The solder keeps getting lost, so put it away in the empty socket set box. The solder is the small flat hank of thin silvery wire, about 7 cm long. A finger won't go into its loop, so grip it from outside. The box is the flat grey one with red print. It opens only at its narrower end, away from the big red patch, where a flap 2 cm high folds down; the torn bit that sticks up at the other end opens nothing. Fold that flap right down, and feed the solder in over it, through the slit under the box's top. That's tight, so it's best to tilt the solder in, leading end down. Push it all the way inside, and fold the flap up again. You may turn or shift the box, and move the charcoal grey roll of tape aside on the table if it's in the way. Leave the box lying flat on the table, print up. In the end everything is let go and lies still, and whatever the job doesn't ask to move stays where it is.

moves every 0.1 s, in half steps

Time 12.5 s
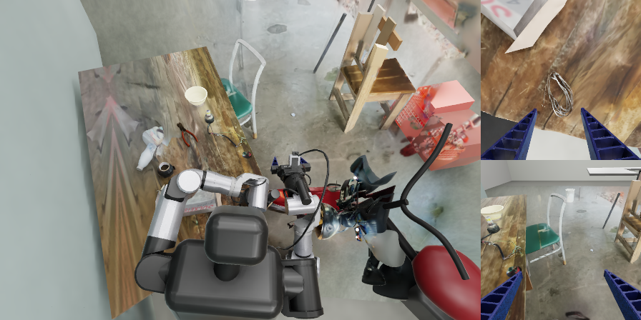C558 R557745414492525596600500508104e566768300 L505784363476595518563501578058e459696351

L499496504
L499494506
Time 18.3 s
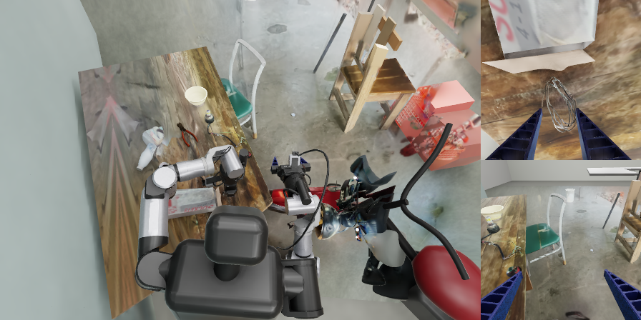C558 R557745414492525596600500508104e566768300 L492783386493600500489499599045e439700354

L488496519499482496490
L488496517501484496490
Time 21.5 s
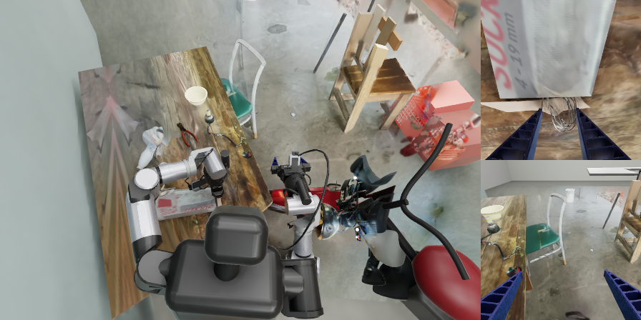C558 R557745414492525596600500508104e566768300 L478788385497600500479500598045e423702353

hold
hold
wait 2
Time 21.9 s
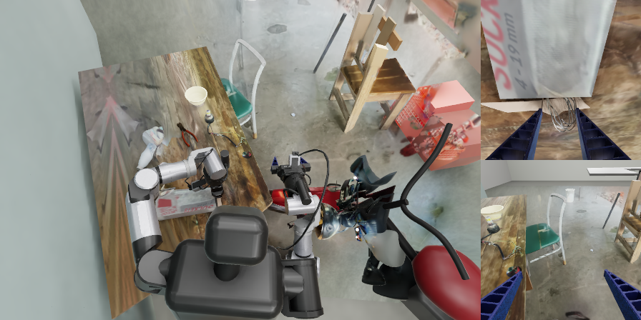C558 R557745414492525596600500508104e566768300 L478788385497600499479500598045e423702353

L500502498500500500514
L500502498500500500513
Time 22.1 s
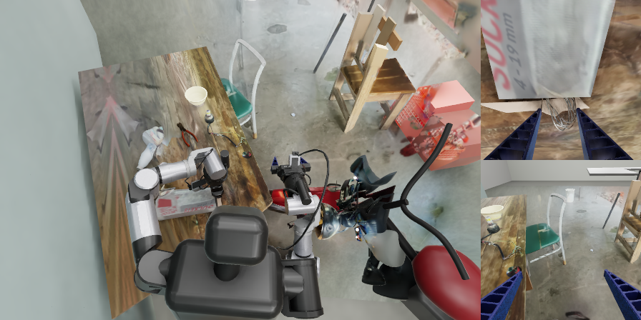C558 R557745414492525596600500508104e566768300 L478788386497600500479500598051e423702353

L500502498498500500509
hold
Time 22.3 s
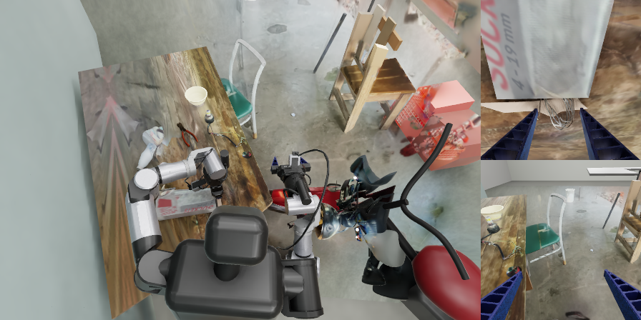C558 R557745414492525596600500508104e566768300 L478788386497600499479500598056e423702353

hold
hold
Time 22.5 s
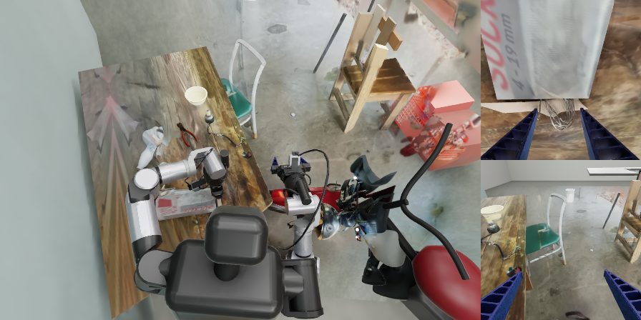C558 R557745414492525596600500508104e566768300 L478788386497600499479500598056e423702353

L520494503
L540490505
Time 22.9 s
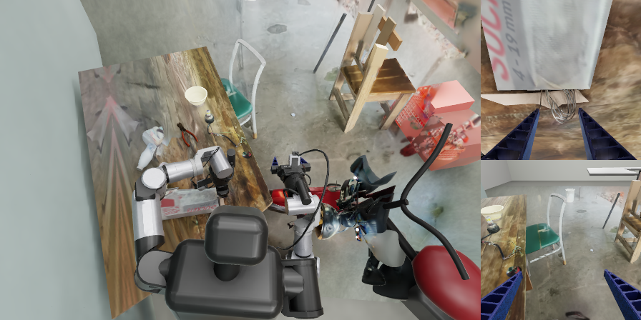C558 R557745414492525596600500508104e566768300 L485787386497600499480500598049e431702354

L534492520499500508460
L519504527498500516460
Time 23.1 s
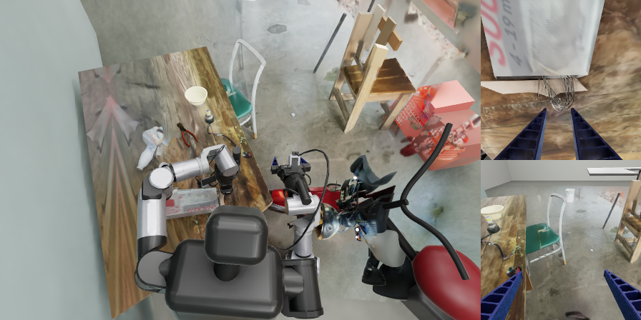C558 R557745414492525596600500508104e566768300 L488787388492600498480501598023e437703354

L505510523497498520468
L494510517497498520488
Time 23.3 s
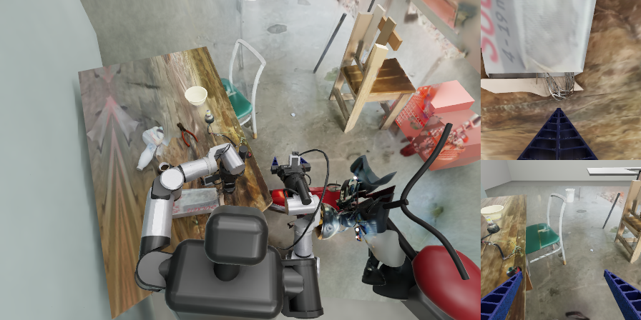C558 R557745414492525596600500508104e566768300 L488789389485599496480501598000e445704354

L483504510498498518500
L473498505498498516500
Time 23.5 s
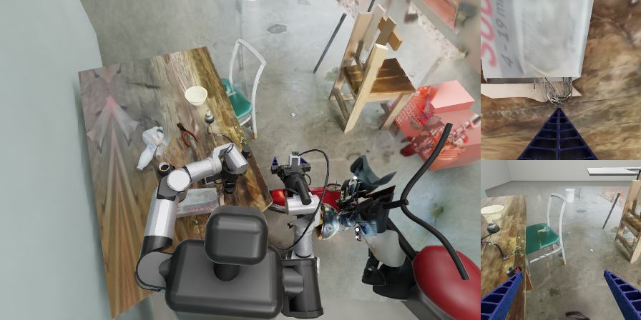C558 R557745414492525596600500508104e566768300 L486789389479598495480501598000e449705354

L467496502499500508500
L466496500
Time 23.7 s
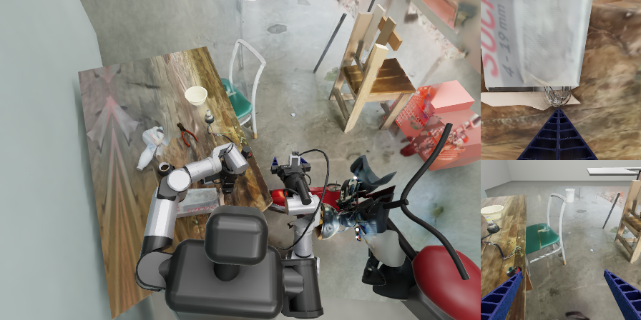C558 R557745414492525596600500508104e566768300 L483789389476597494480501598000e448705354

L468498500
L474502499
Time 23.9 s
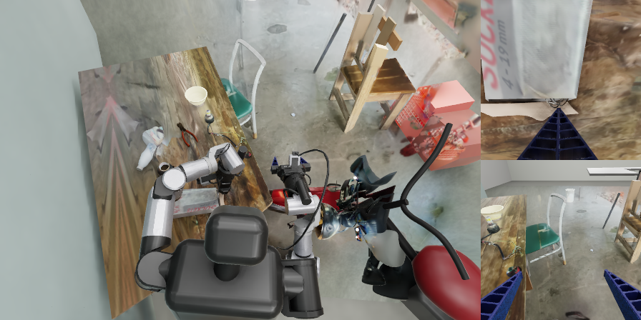C558 R557745414492525596600500508104e566768300 L480789389476597494480501598000e444704354

L478504497500500502500
L478504499499498506500
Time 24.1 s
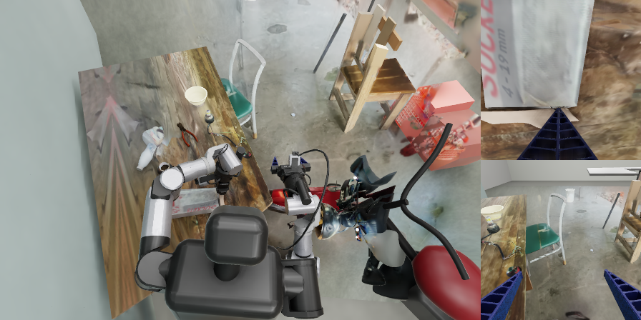C558 R557745414492525596600500508104e566768300 L477790388475597494480501598000e443704355

L484504498499500508500
L488504498499500508500
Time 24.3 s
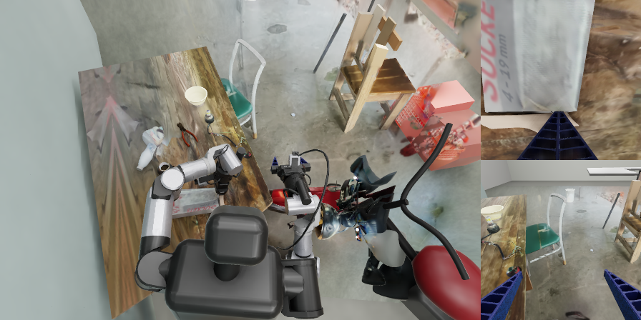C558 R557745414492525596600500508104e566768300 L476790388473596494480501598000e443705354

L490504497
L486504496499500506500
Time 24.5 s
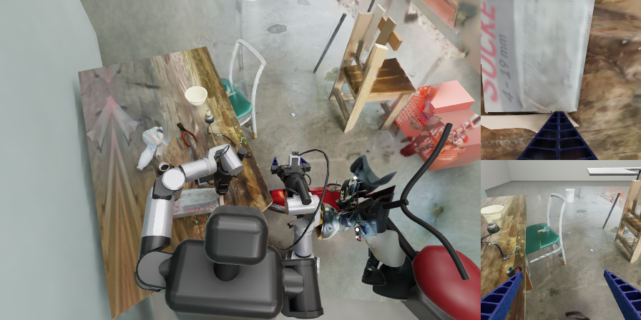C558 R557745414492525596600500508104e566768300 L476790388472596494480500598000e444705354

L485504494499500510500
L485504494499500508500
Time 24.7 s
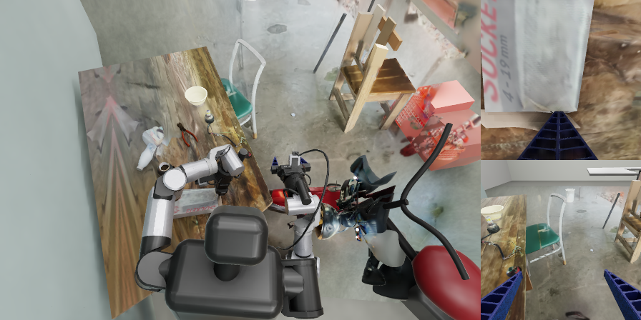C558 R557745414492525596600500508104e566768300 L475790388470595494480500598000e445705354

L485504494497500506500
L483506492
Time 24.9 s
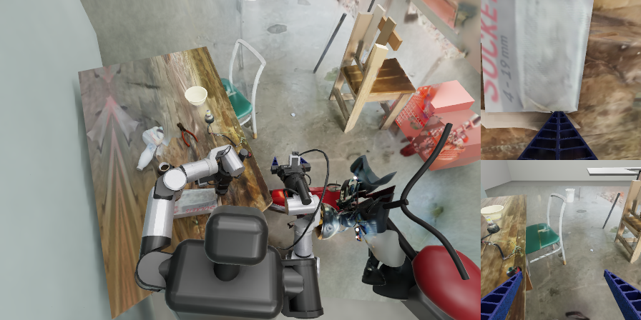C558 R557745414492525596600500508104e566768300 L475790387468595494480500598000e445705354

L485506492
L487506494
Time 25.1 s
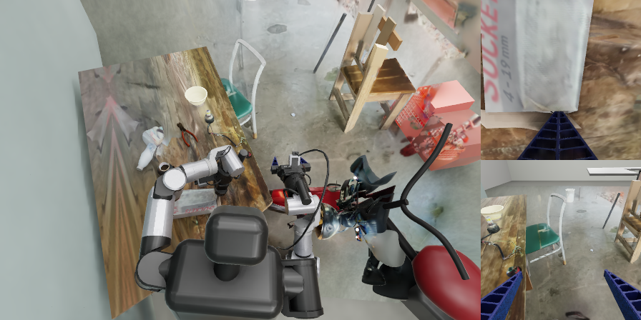C558 R557745414492525596600500508104e566768300 L474790387468595494480500598000e444705354

L488506496
L490504497e502494500
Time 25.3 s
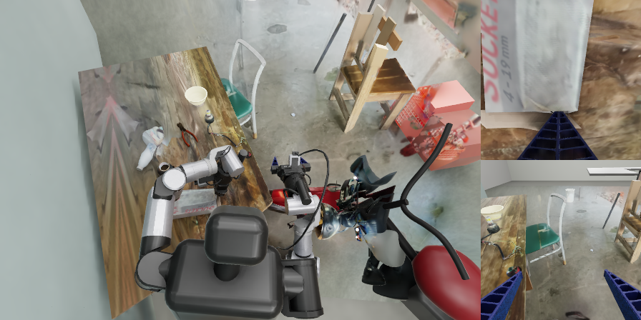C558 R557745414492525596600500508104e566768300 L474790387468595494480500598000e444704354

L490504497e502494500
L490504497
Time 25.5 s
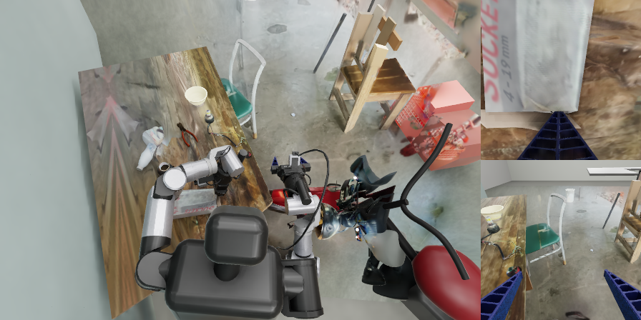C558 R557745414492525596600500508104e566768300 L474790387468595493480500598000e444703354

L492504497
L492504497
L490504497
L490504497
L492504497
L492504497
L492504497
L492504497
L498500500
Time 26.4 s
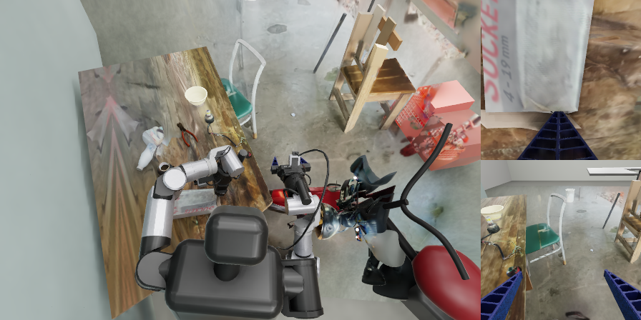C558 R557745414492525596600500508104e566768300 L474790387468595493480500598000e444703354

L504494501500502502500
L510494501
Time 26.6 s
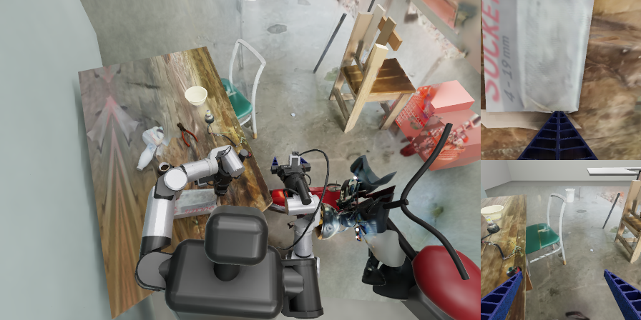C558 R557745414492525596600500508104e566768300 L474790387467594493480500598000e445704354

L514494504
L513492508
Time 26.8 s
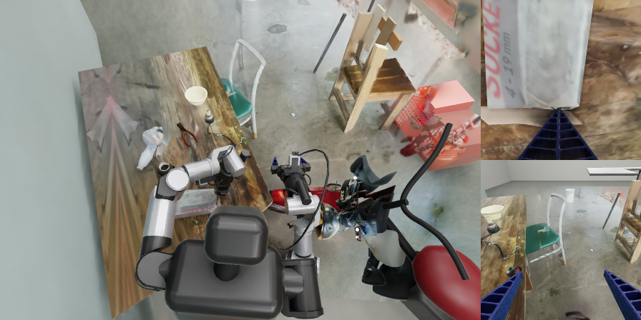C558 R557745414492525596600500508104e566768300 L475790387467594493481500598000e447704354

L509494505
L509498505
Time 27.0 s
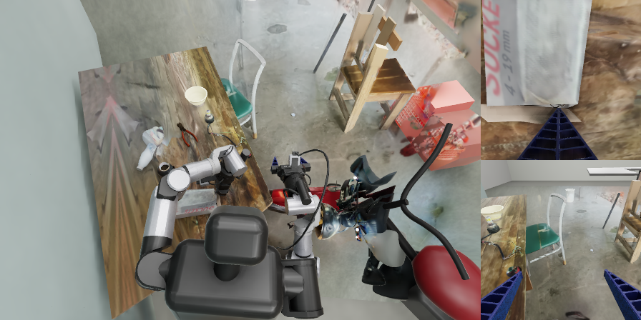C558 R557745414492525596600500508104e566768300 L476789387467594493481500598000e448704354

L509502505
L512504504
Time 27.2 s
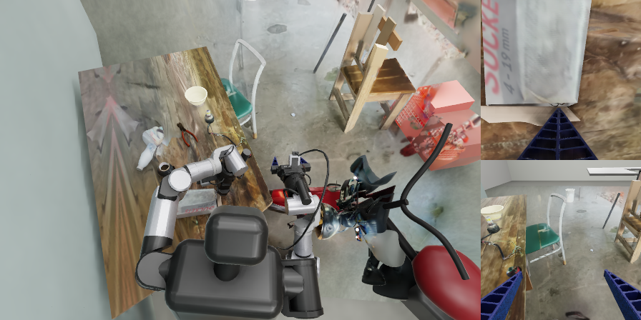C558 R557745414492525596600500508104e566768300 L477790387467594493481500598000e449704354

L510504503
L506504503e512494498
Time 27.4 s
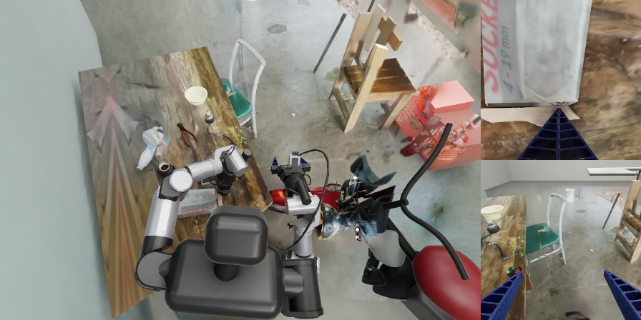C558 R557745414492525596600500508104e566768300 L477790387467594493481500598000e450704354

L504502502e510492499
L503500504
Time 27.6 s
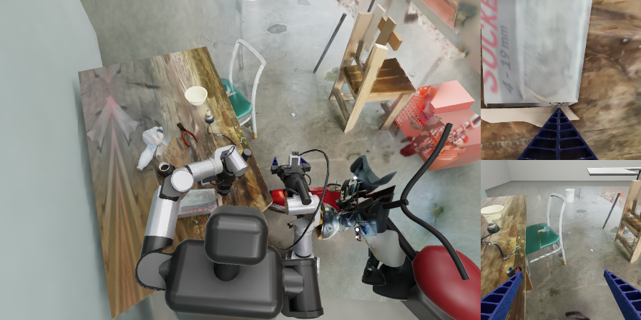C558 R557745414492525596600500508104e566768300 L477790387467594493481500598000e450703354

L504500502
L504500502
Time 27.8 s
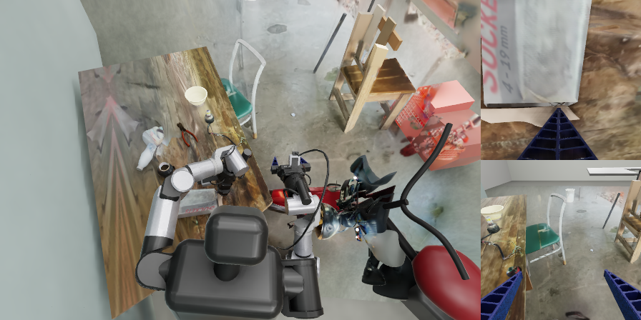C558 R557745414492525596600500508104e566768300 L477790387467594493481500598000e450703354

L504500502
hold
L500502498
L497504496
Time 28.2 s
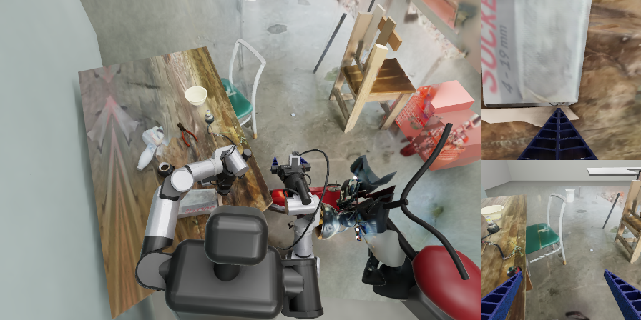C558 R557745414492525596600500508104e566768300 L477790388467594494481500598000e450703354

L493504493
L489502493
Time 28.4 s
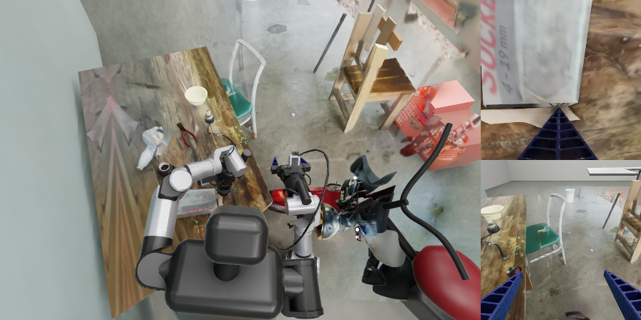C558 R557745414492525596600500508104e566768300 L477790387468594494481499598000e449703354

L489502493
L487502494
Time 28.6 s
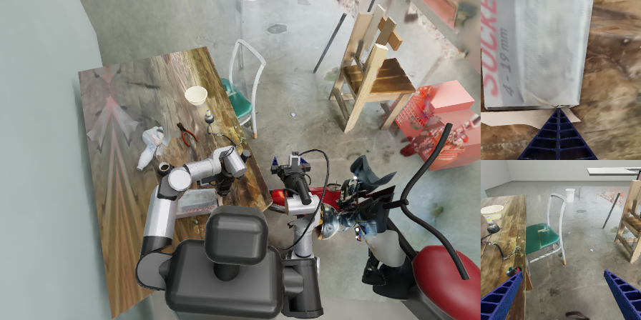C558 R557745414492525596600500508104e566768300 L477790387468594494481500598000e448703354

L485502494
L483502494
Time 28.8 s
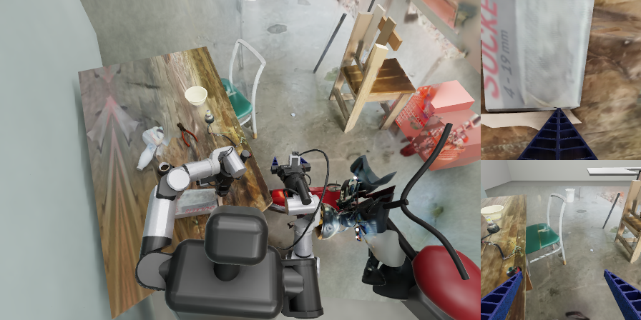C558 R557745414492525596600500508104e566768300 L476790387468595494481500598000e447702354

L486502496
L488502498
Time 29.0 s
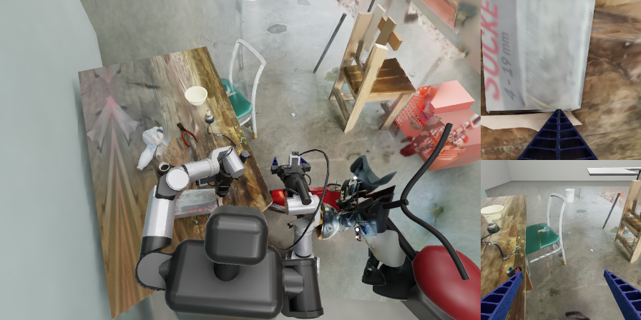C558 R557745414492525596600500508104e566768300 L476791386468595494481500598000e446702354

L490502499
L490502499
L490502499
L490502499
L490502499
L490502499
L490502499
L490502499
L490502499
L490502499
L490502499
L490500499
L490500499
L490500497
L490500497
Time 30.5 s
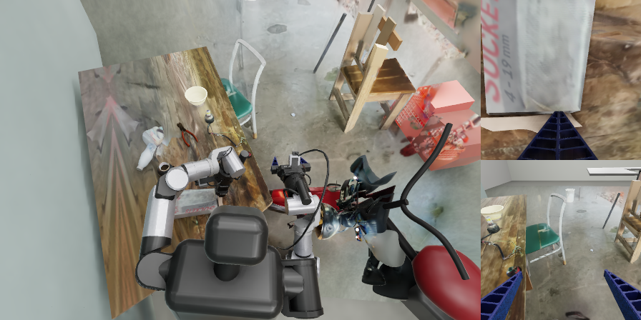C558 R557745414492525596600500508104e566768300 L475790386468594494481500598000e446702354

L494500499
L496500499
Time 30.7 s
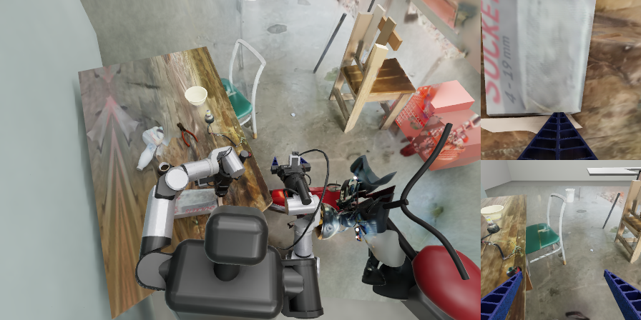C558 R557745414492525596600500508104e566768300 L474790386467594494481500598000e446702354

hold
hold
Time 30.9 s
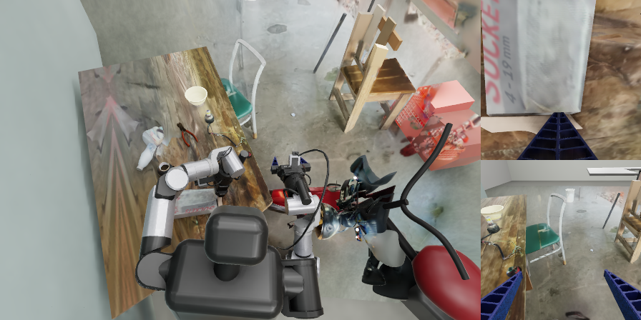C558 R557745414492525596600500508104e566768300 L474791386467594494481500598000e446702354

hold
hold
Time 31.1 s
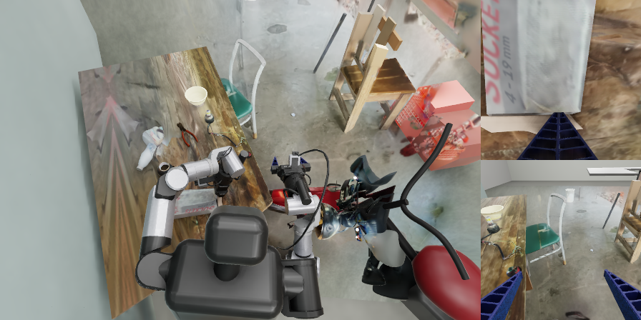C558 R557745414492525596600500508104e566768300 L474791386467594494481500598000e446702354

hold
hold
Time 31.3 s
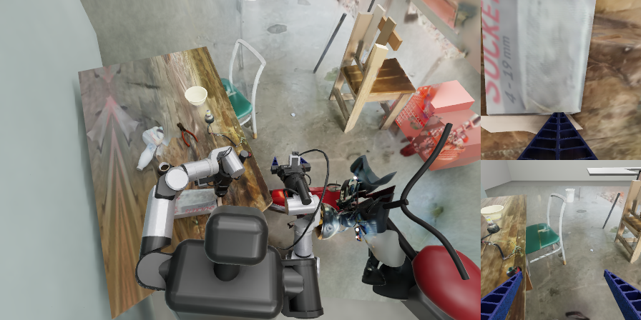C558 R557745414492525596600500508104e566768300 L474791386467594494481500598000e446702354

hold
hold
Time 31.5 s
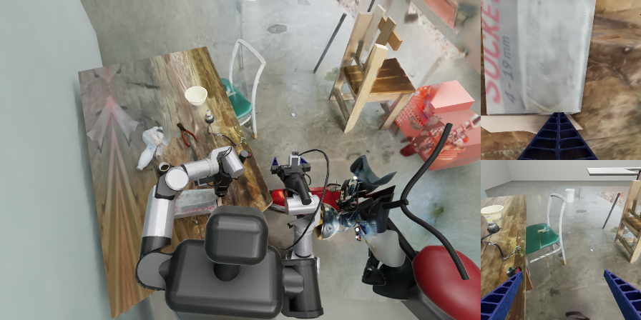C558 R557745414492525596600500508104e566768300 L474791386467594494481500598000e446702354

hold
hold
L510486501
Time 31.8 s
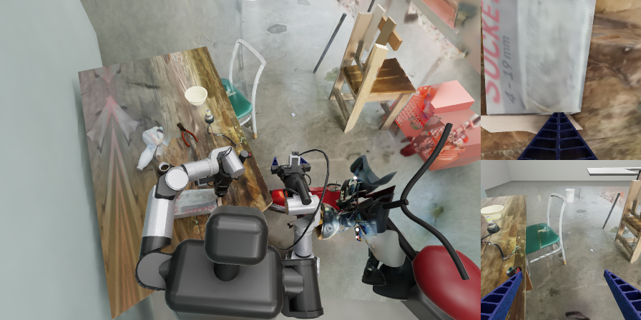C558 R557745414492525596600500508104e566768300 L474790386467594493481500598000e446702354

L520470503
L544470500
